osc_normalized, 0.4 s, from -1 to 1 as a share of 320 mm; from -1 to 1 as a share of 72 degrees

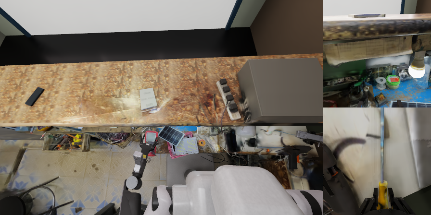R 300 -701 54, 27 -6 -96, 92 -27 28, 19. L 259 325 188, 93 -24 -27, -24 -97 1, 70. Camera 133 197 1074, 35 6 -94, 2 -100 -6

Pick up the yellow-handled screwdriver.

[0.002, 0.002, -0.001, 0.000, 0.000, 0.000, 1.00, 0.000, 0.000, 0.000, 0.000, 0.000, 0.000, -1.00]
